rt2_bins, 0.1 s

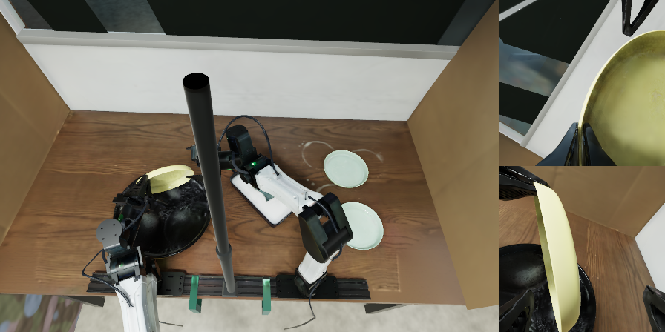R 300 129 280, 8 96 -27, 91 4 41, 83. L 229 245 296, 97 -17 15, 4 -53 -84, 4. Camera -168 -39 987, 55 -1 -84, 2 -100 3

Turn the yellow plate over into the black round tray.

0 133 130 129 129 132 131 30 135 130 132 130 129 123 255
